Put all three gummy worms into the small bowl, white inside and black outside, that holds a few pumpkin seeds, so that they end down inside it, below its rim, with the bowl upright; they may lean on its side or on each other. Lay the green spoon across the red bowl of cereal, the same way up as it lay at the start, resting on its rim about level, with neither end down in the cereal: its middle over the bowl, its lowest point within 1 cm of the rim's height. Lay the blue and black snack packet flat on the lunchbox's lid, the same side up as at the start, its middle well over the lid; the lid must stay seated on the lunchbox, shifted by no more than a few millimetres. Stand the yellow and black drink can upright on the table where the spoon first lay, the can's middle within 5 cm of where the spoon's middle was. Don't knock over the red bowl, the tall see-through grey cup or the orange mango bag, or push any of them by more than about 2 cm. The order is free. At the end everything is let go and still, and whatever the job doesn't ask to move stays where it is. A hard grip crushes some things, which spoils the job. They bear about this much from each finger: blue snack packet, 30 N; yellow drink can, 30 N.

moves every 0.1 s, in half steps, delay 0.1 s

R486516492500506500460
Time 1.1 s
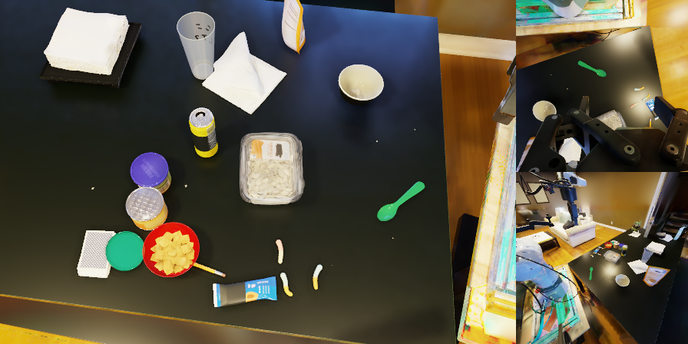C563 R584634348504600494456496410088e698580335

R474532485500512500460
R455552473502522501460
R444566464502528501461
R438574460502532501470
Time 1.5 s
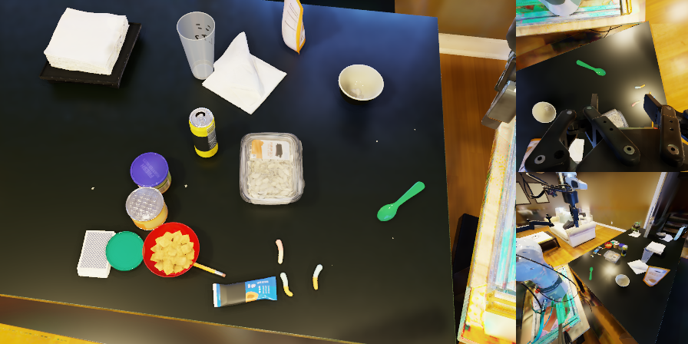C563 R580638346503600494451496413061e696579335

R452556471500526500479
R452556473500526500488
R448556473499528502500
R440562466499532502500
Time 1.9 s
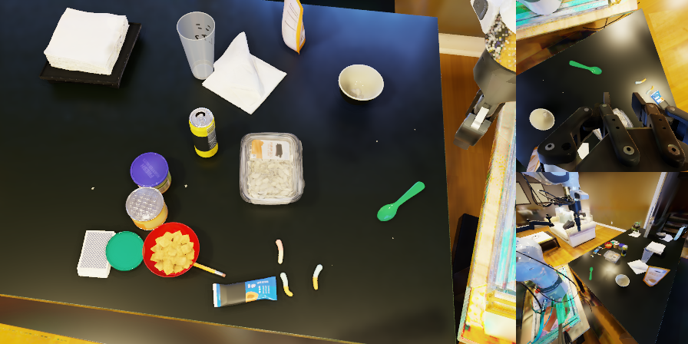C563 R573648341503600495442498419035e691576334

R451552472499526502500
R449556471500528500500
R446558471500530500500
R440566466500532500500
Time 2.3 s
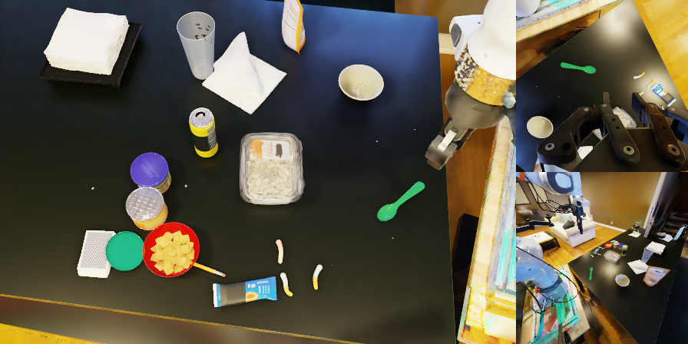C563 R566656337501600495432498427035e684574334

R451556472500526500500
R449558471500526500500
R445558470499530502500
R438564465499532502500
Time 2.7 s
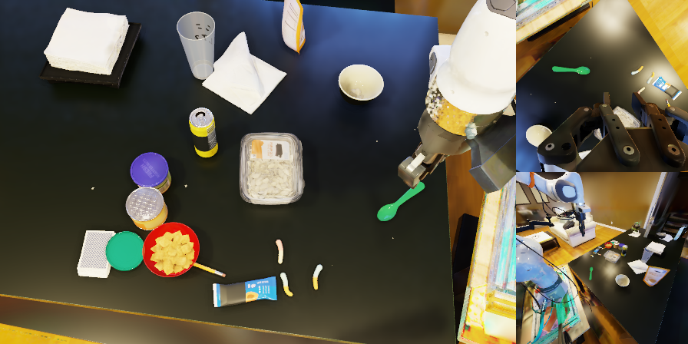C563 R559665333501600497424498436035e676571334

R449552468497526500500
R446554468498526499500
R440556466498528499500
R432560463498532499500
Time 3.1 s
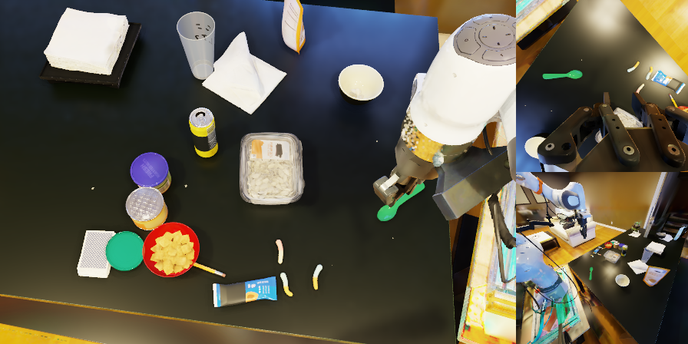C563 R553674329500600497416498446035e667569335

R442550470500526500500
R442554473501526498500
R438558475501528498500
R435566473501530498500
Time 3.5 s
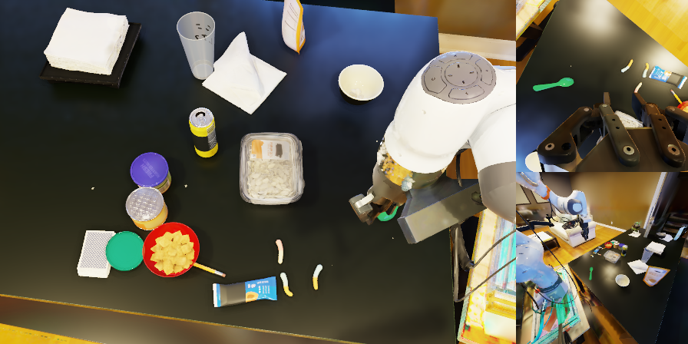C563 R546683324499600497410498457035e655568337

R444556474498524499500
R447562474498524499500
R446568476498526499500
R445576473500530500500
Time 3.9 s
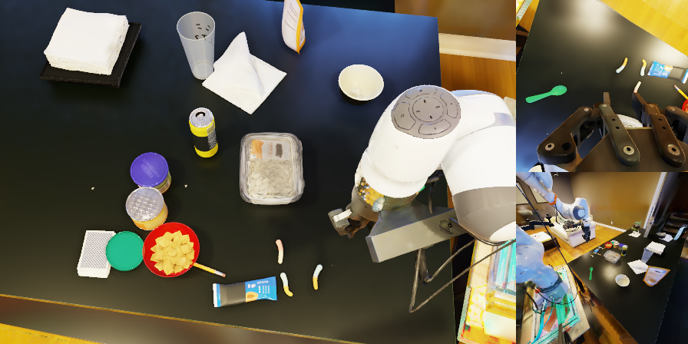C563 R540692321499600498405499468035e643569342

R454564475498526499500
R456570476497526498500
R457574477498528499500
R456584476498530499500
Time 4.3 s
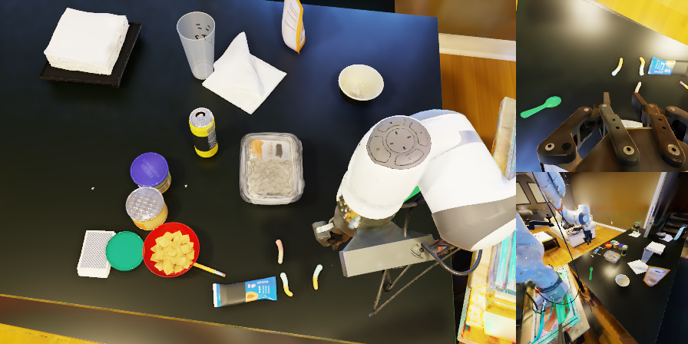C563 R535703318499600499402499480035e630572349

R463570479498524499500
R467578480498524499500
R468576486500526500500
R471574488500526500500
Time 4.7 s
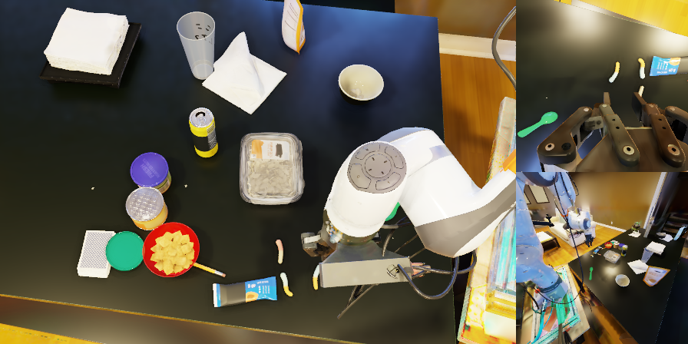C563 R532714316500600499400500493035e619577353

R475568490500522500500
R476552492500518500500
R478542496502514501500
R480534497502512501500
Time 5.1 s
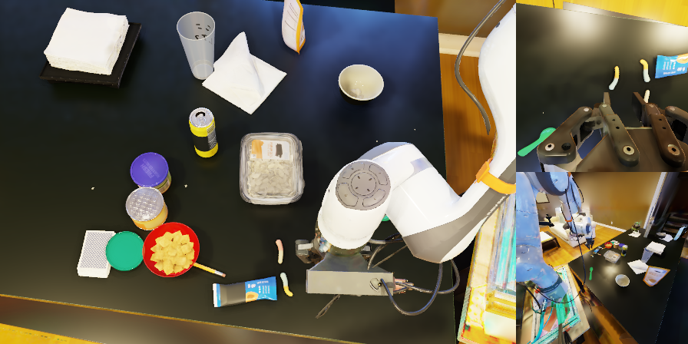C563 R530724315501600499400501503035e611582355

R482528497503512502500
R484524498503510502500
R484522498503510502500
R486520499502508501500
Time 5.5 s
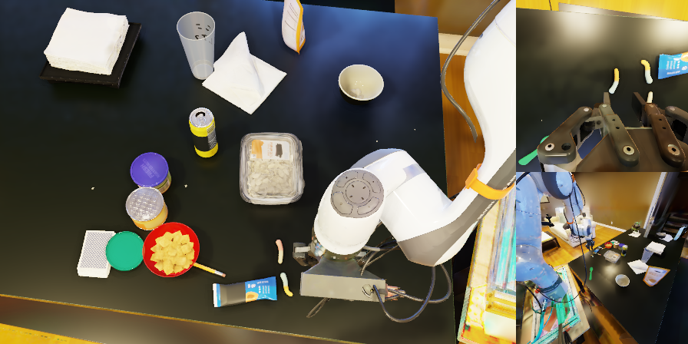C563 R530728314501600499400501507035e607584354

R484520501500508503500
R484518501500508503500
R484514501502506504500
R487508500
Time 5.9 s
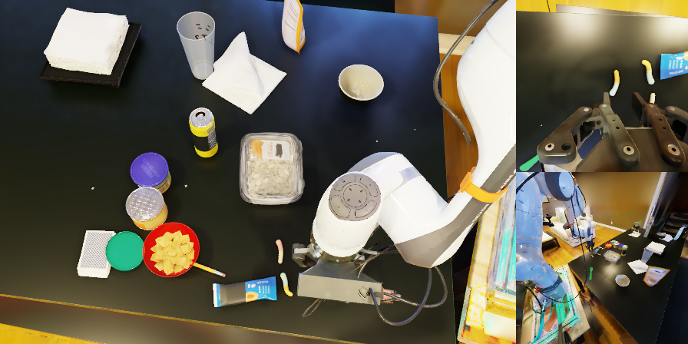C563 R530731314501600499401501511035e605586354

R487504500
R487500500
R487500500
R487500500
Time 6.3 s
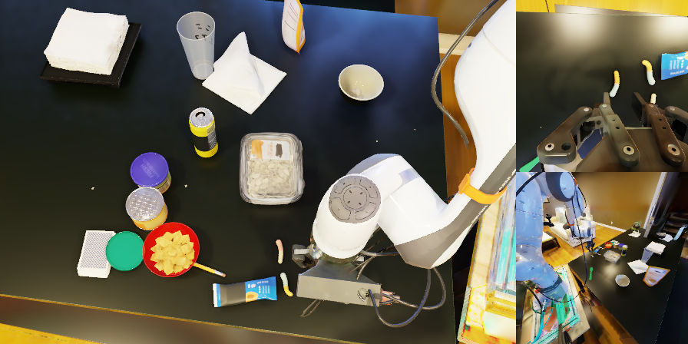C563 R529732314501600499401501511035e605586354

R490500500
R493500500
R496500499
R497500500
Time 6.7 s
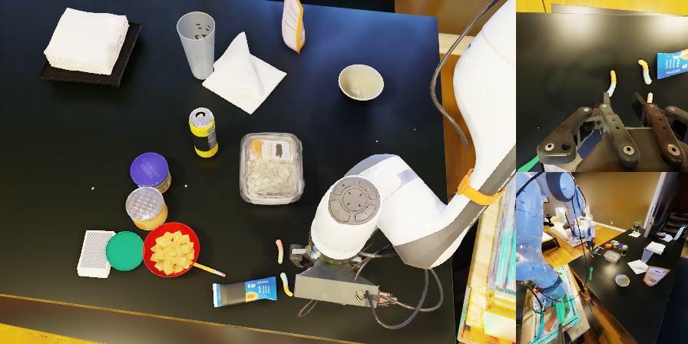C563 R528731314500600500401500512035e604586353

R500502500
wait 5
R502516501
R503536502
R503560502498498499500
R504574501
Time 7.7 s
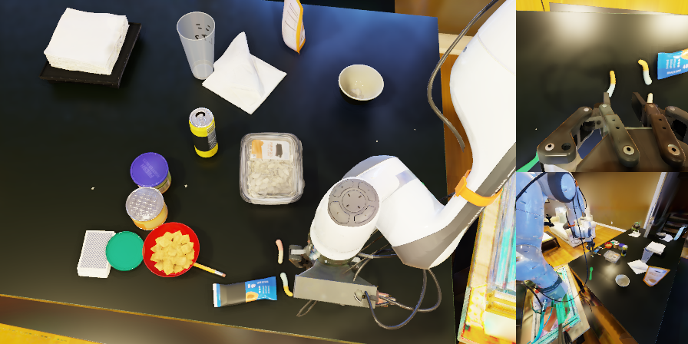C563 R528734315499600500401499512035e603588353

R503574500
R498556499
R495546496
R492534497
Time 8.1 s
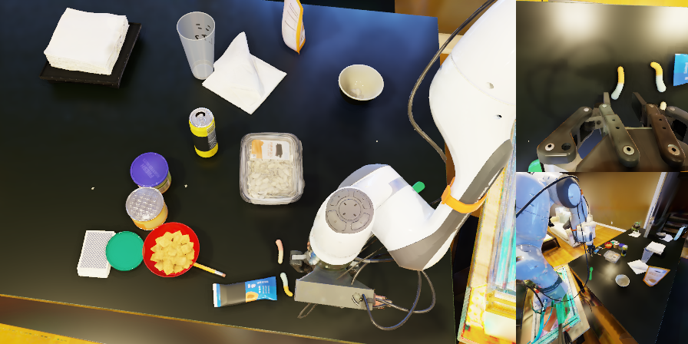C563 R529744315500600500401500511035e598593353

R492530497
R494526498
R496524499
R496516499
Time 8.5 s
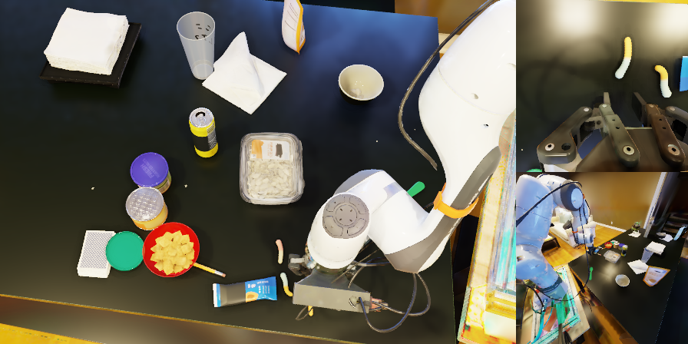C563 R529748315500600500401500511035e595596352

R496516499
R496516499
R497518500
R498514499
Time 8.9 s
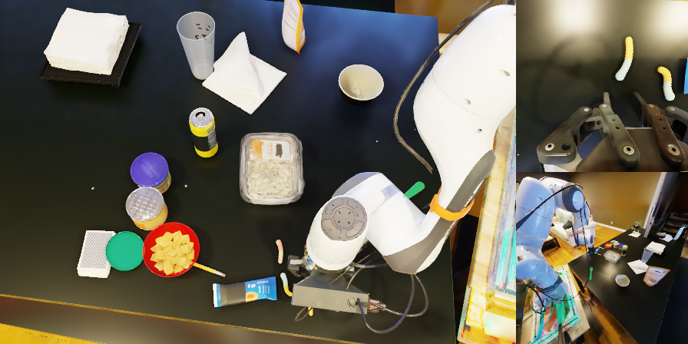C563 R529751315500600500401500511035e593598352

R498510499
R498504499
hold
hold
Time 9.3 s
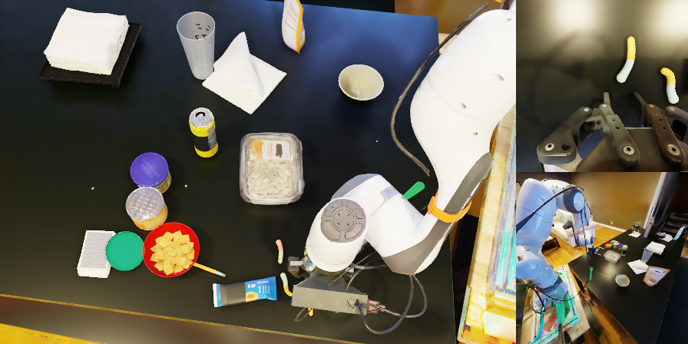C563 R529752315500600500401500511035e593599352

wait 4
R498482499
R500466497500498500500
R496450482500494500500
R496438466501490498500
R496448449502486497500
R497462442504486495500
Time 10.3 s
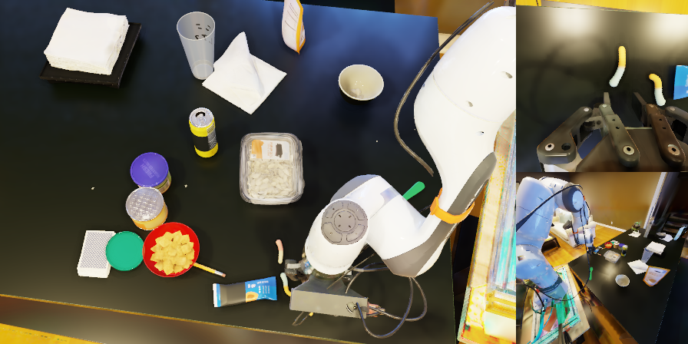C563 R526748311498600499400498509035e594597351

R501476456502488494500
R504496462502490494500
R504510472500492493500
R503520477500492493500
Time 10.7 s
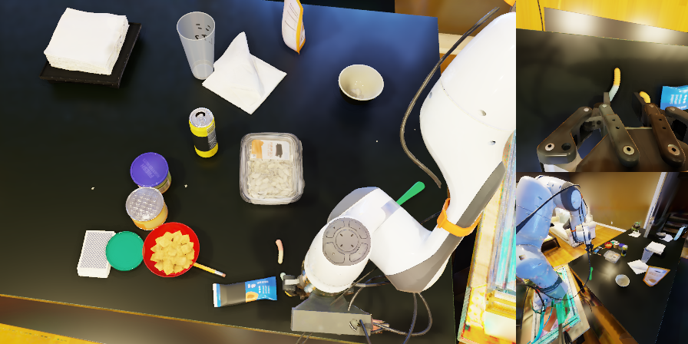C563 R525745304497600500400497504035e594597348

R502520484500494493500
R502522491500494493500
R501520498501494496500
R502520501501492496500
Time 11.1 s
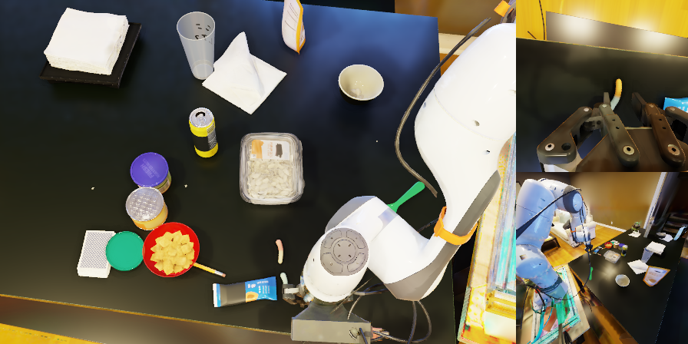C563 R525748301498600499400498503035e593599347

R502520501501492496500
R500520500501492496500
R497520500500492497500
R497516500501494498500
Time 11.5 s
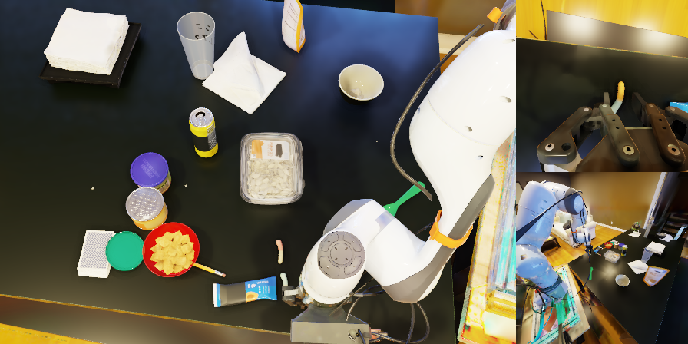C563 R525751301499600500400499502035e591601346

R499510502501494498500
R499504502501494498500
hold
hold
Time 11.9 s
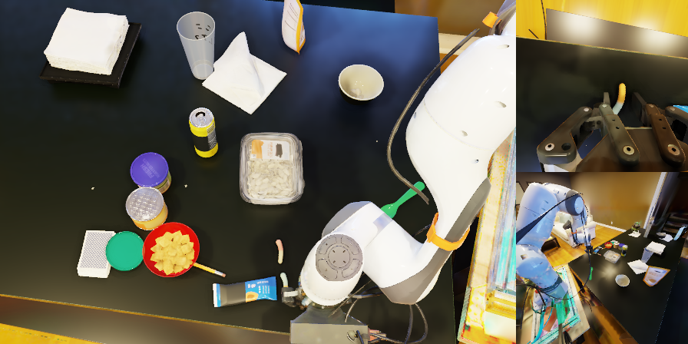C563 R525752301500600500400500502035e590602345

hold
hold
hold
hold
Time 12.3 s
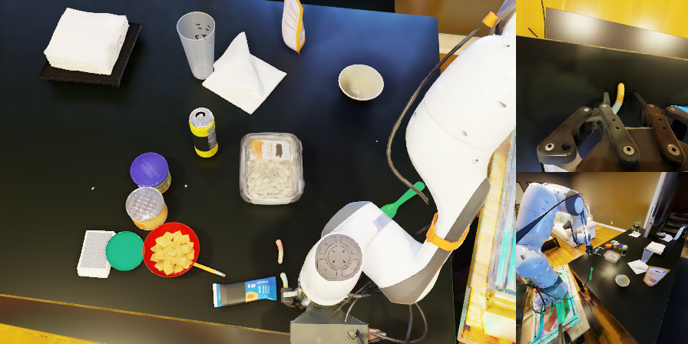C563 R525752301499600500400499500035e590602345

hold
hold
hold
hold
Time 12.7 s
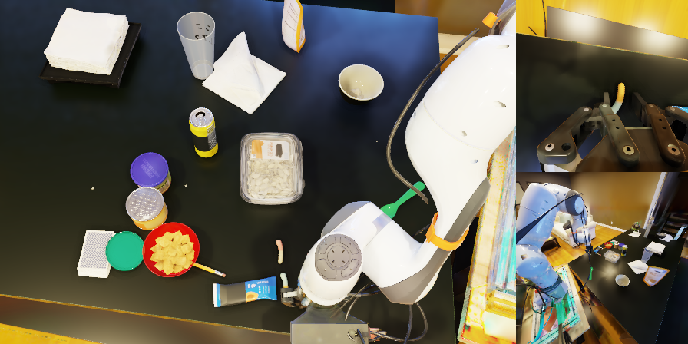C563 R525752301500600500400500499035e590602345

hold
hold
hold
R501500498498500499465
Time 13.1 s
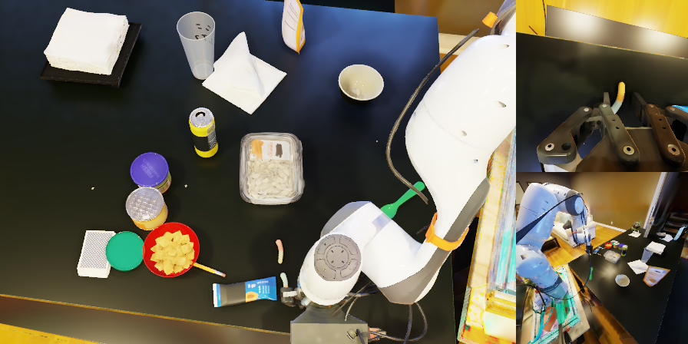C563 R525752301500600501400500499035e590602345

R500500497498500499465
R500500497498500499468
R497498498499500502478
R497500500499500502483
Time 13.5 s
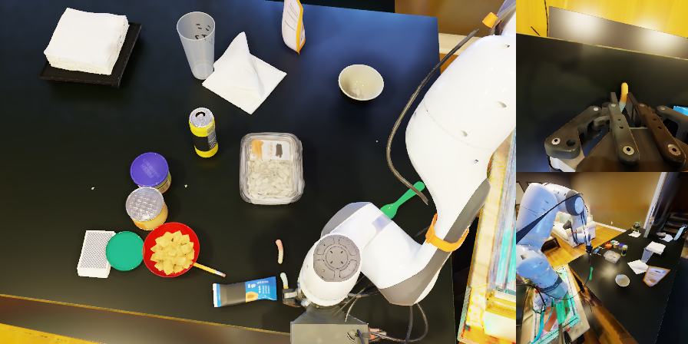C563 R525752301501600501400501499016e590602345

R500500500499500502485
R501484506499500502486
R503466510499500502486
R510452533
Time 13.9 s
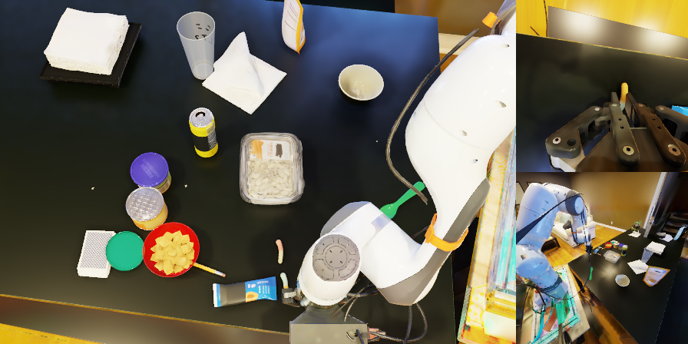C563 R525752301501600501400501499014e591602346

R519442557
R527444564
R539448578
R547454584
